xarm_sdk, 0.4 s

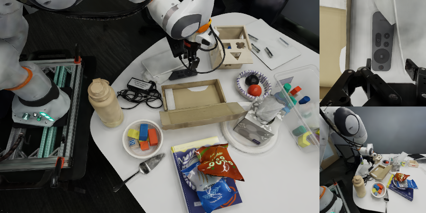R 573 170 74, 0 0 -100, -18 98 0, 64. Camera 409 -407 804, 3 45 -89, 100 -6 0
arm.set_servo_cartesian([572.6, 170.5, 74.4, 180.0, -0.3, -169.4])
arm.set_gripper_position(622)

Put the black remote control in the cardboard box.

arm.set_servo_cartesian([576.6, 169.5, 62.5, 180.0, 0.0, -169.6])
arm.set_gripper_position(625)
